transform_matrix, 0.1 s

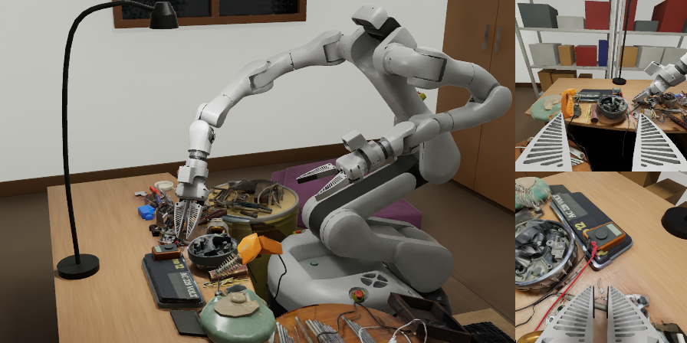R 669 49 46, 32 46 -83, 82 -57 0, 22. L 337 250 232, 93 -2 -37, -1 -100 2, 119. Camera 1014 1693 864, -32 -88 -34, -94 34 0
right matrix: 0.470 0.821 0.324 0.669 0.679 -0.571 0.461 0.049 0.563 0.004 -0.826 0.046; gripper: 0.022
left matrix: 0.374 -0.008 0.927 0.337 0.019 -1.000 -0.016 0.250 0.927 0.024 -0.374 0.232; gripper: 0.119

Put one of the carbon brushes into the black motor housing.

right matrix: 0.470 0.822 0.321 0.669 0.680 -0.570 0.462 0.050 0.563 0.002 -0.827 0.045; gripper: 0.023
